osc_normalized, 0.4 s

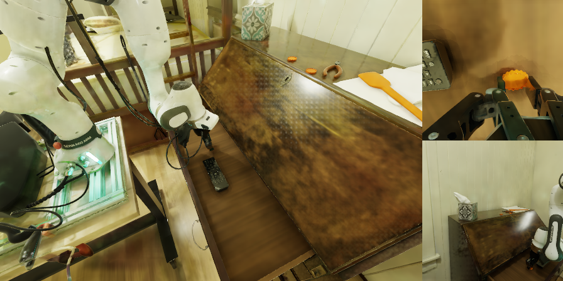R 454 -109 -77, 19 -4 -98, 22 98 0, 31. Camera 261 -635 536, 25 65 -72, 89 -44 -9

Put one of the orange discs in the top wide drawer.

[-0.002, -0.001, 0.000, -0.002, -0.009, -0.003, -0.28]
